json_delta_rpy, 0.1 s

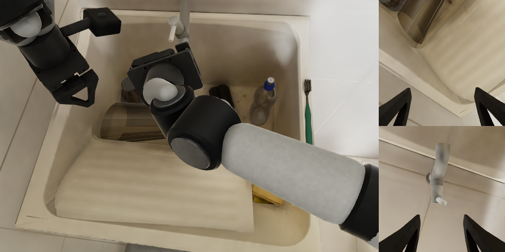R 482 -6 403, 89 10 -43, -24 93 -29, 48. L 397 142 403, -2 -2 -100, -69 -72 3, 69. Camera 165 -105 811, 40 11 -91, 13 -99 -6

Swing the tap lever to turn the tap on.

{"right": {"position": {"x": 0.4, "y": -0.2, "z": 0.9}, "rotation": {"roll": -0.1, "pitch": -0.1, "yaw": 0.0}, "grip": 0.53}, "left": {"grip": 0.76}}
